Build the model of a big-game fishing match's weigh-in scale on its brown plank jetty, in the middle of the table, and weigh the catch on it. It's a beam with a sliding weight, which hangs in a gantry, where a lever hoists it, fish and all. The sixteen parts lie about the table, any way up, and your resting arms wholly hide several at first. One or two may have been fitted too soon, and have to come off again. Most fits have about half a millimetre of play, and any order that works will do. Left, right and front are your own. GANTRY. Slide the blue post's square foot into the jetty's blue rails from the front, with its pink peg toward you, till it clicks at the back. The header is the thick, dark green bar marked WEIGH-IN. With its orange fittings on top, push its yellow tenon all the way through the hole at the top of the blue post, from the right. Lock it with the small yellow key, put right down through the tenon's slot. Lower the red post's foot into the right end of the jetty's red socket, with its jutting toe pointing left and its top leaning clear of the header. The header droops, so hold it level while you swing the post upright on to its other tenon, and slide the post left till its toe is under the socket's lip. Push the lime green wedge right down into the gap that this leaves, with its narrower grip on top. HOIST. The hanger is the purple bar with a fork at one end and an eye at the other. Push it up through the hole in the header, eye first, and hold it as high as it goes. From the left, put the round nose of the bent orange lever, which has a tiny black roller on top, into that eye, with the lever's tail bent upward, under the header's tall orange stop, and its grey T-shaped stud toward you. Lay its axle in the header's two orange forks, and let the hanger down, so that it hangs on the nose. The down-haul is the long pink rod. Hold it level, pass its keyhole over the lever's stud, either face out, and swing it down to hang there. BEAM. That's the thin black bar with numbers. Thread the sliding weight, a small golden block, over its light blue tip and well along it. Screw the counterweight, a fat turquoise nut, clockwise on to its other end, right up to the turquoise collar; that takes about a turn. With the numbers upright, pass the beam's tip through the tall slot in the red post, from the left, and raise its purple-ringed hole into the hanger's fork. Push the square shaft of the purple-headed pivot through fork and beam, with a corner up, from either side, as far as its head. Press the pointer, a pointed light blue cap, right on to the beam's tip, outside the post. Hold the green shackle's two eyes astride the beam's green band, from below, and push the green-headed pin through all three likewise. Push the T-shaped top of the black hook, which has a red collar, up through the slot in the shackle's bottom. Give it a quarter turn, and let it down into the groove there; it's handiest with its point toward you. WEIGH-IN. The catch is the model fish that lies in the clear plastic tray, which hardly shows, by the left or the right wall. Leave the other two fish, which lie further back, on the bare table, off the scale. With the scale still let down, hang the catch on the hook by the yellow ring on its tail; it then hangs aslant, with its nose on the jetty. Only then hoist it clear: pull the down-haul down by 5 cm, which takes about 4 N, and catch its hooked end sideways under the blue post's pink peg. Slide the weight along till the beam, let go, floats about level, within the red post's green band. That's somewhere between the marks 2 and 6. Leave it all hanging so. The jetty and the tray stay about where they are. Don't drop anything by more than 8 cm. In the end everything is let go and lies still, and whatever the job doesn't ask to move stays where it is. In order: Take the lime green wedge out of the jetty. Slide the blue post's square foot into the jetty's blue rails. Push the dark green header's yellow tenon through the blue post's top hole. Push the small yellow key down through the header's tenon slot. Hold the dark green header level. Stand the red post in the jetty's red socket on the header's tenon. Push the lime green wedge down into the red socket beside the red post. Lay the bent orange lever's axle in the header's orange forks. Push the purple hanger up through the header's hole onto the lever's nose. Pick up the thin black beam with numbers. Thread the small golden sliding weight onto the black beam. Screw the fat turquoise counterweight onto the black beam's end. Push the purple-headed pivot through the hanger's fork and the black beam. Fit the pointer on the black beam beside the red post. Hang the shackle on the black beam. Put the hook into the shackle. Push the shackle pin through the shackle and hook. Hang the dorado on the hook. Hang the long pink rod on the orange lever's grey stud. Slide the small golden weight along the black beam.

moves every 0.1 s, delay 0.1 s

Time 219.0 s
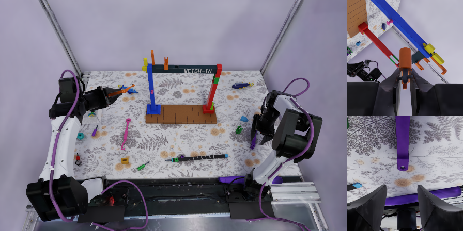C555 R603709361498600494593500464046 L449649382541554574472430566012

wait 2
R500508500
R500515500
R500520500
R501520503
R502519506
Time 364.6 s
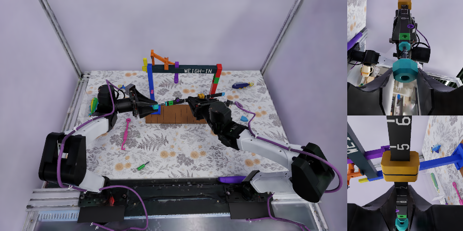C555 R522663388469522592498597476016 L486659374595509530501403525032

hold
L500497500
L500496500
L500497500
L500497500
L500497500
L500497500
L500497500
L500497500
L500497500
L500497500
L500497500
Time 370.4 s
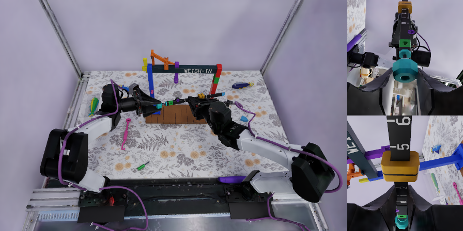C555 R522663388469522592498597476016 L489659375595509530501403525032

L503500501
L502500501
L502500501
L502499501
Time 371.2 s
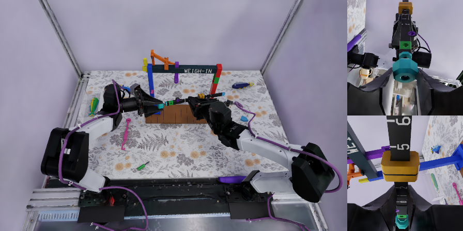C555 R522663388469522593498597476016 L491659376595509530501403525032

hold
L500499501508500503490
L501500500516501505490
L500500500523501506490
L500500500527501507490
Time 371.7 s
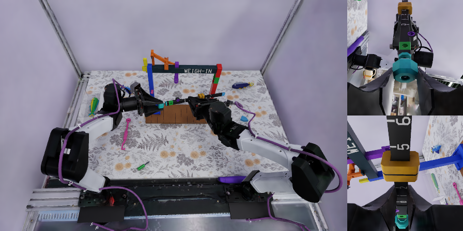C555 R522663388469522592498597476016 L491659376595509530504401516032

L500501500528501508490
L500500499530502508490
L499500499530502509490
L499500498531502509490
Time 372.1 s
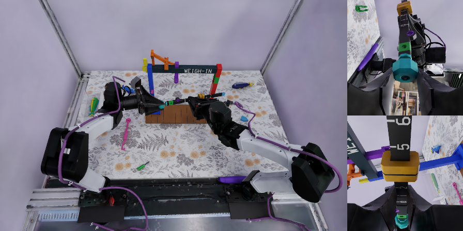C555 R522663388469522593498597476016 L492660376595508530511401491032

L499500498531502509490
L499499497531502509490
L498499497531501509490
L498498498531501509490
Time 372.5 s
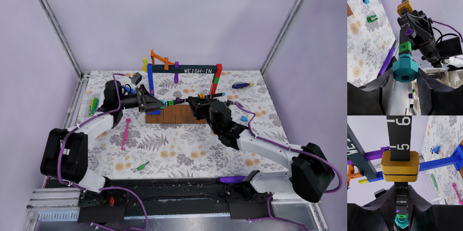C555 R522663388469522593498597476016 L492660376595508529518408464032

L498499498532501509490
L498499498532502508490
L498499498532502508490
L498498499531501508490
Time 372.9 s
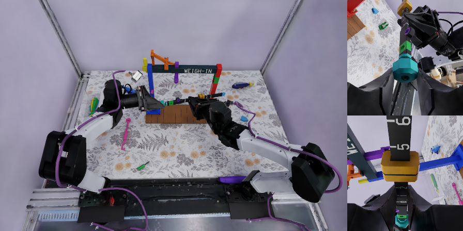C555 R522663388469522592498597476016 L492660376595507529524423441032

L498498498531501509490
L498498498531501509490
L498499498532501509490
L498498498532501509490
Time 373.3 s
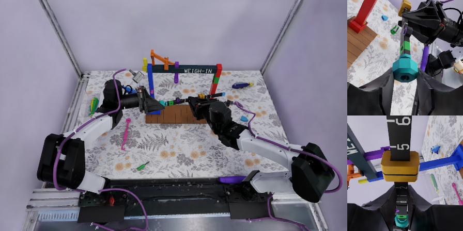C555 R522663388469522592498597476016 L492661376595507529528444422032

L498499498532501509490
L498499498532501509490
L498500498531501509490
L498501498531501509490
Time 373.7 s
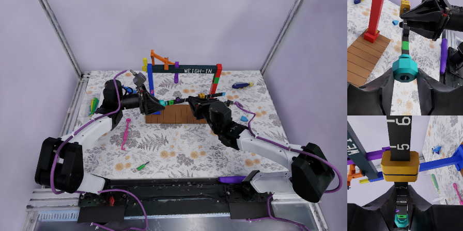C555 R522662388470522593497597477016 L492660377595506529530471409032

L498502497531501509490
R499502499 L497502497531501508490
R499502499 L497503496531501508490
R499503499 L497504496531502509490
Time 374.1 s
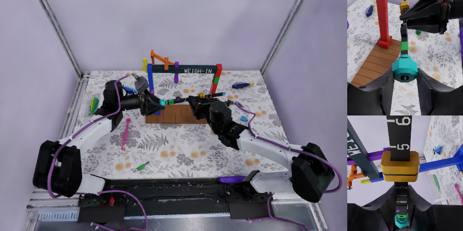C555 R522662389470521593497597477016 L492660377596506529529498404032

R499502499 L497503496532502509490
R499502500 L498503497532502509490
R499502499 L498504497532501509490
R499502500 L498504497531501508490
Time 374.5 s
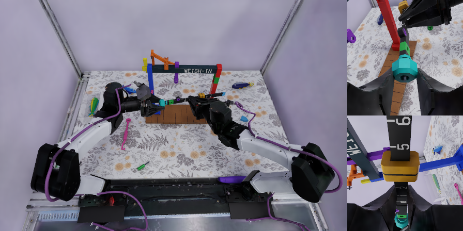C555 R522662388470521593497597477016 L492660377596506528526526407032

R499502500 L498504497532501508490
L497503497532502508490
L498501497533502508490
L498500497533502508490
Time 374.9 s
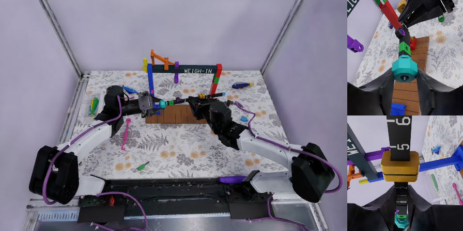C555 R522663388470522593498597476016 L492661377596507527520551417032

L497500497533501508490
L498500497533501508490
L498500497533501508490
L498500497533501508490
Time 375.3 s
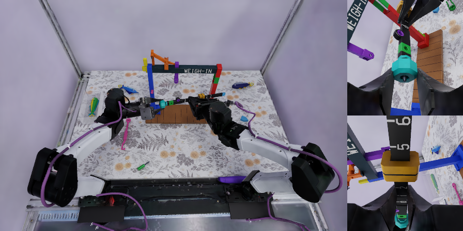C555 R522663388470522593498597476016 L492661377596507527514573433032

L498499497533502508490
L498499497533502508490
L498499497534502508490
L498499497534502508490
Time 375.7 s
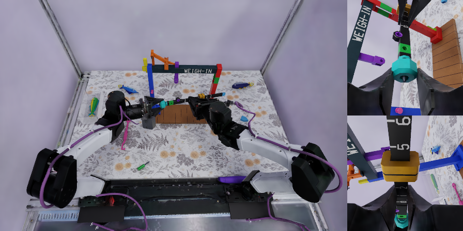C555 R522663388470522593498597476016 L492661378596508527505589455032

L498499497534501508490
L498499497534501508490
L498499497534501508490
L498499497534502508490
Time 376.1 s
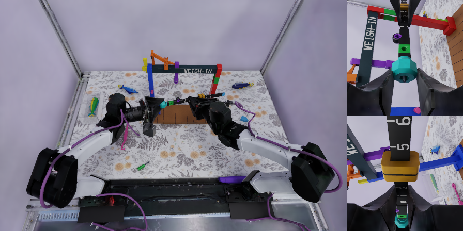C555 R522663388469523592498597476016 L492661378596508527497598481032

L498499497534502508490
L498499498533502508490
L499500497525501506490
L499502498517501504490
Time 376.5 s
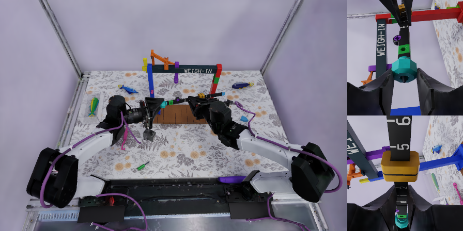C555 R522662388469522593498597476016 L492659378596509527489599508032

L500502497510501502490
R501502499 L499503497507500501490
R501502499 L499503497505500500490
R500502499 L499503497504500500490
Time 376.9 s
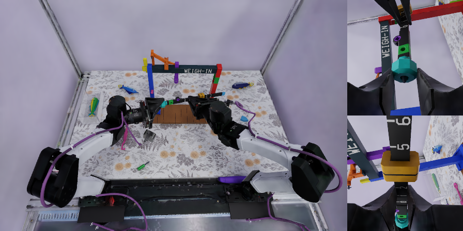C555 R522662388469522593497597477016 L492659378596508527487598515032

R501502500 L499503498
R501502500 L499503498
R502502500 L499503499
R502502500 L499503499
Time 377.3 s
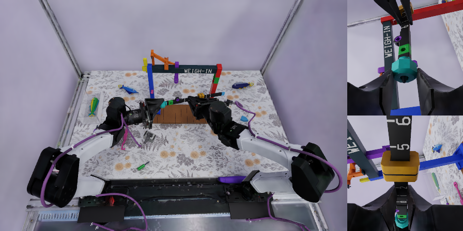C555 R521662388468522592498597476016 L492659377596507528487598518032

R502501500 L500503499
R502501500 L500502499
R502501501
R502500501
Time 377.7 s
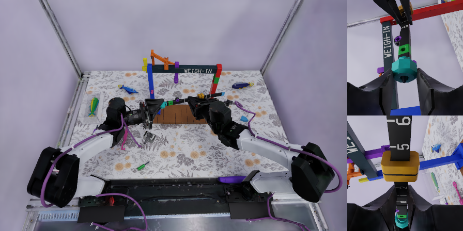C555 R521663388468522592498597476016 L492660377596507528487598518032

hold
L500501499499500500515
L500501499499500500515
L500501500499500500514
R501498501
R501496501
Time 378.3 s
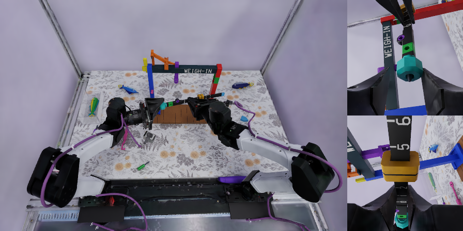C555 R521664388468524592500597475016 L492660377596507528487598518046

R501496501
R501496501
R501496501
R501496501
R501496501
R501497501
R501497501
R501497501
R501497501
R501498501
hold
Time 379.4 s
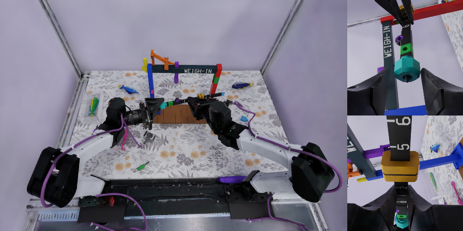C555 R521663388468522592499597476016 L492660377596507528488598518046

hold
hold
L500501499492500498500
L500501499484499496500
